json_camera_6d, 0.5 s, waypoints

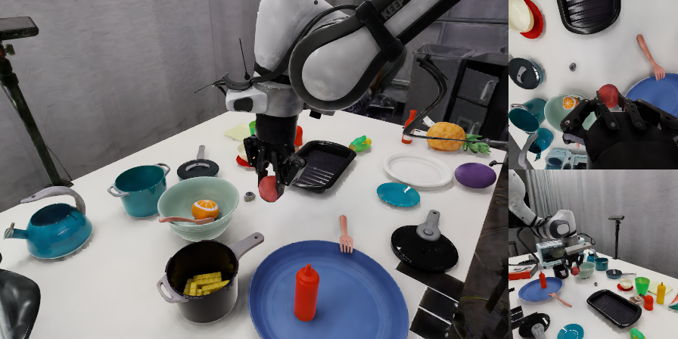R 35 34 636, -3 83 55, 73 40 -56, 40. Camera 487, -3 -84 -53
{"arm": {"position": [0.035, 0.034, 0.636], "rotation": [0.682, -0.384, 0.622, 0.730, 0.396, -0.557], "gripper": 0.040}}

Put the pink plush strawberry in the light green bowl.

{"arm": {"position": [-0.071, 0.023, 0.629], "rotation": [0.570, -0.419, 0.707, 0.814, 0.400, -0.420], "gripper": 0.001}}
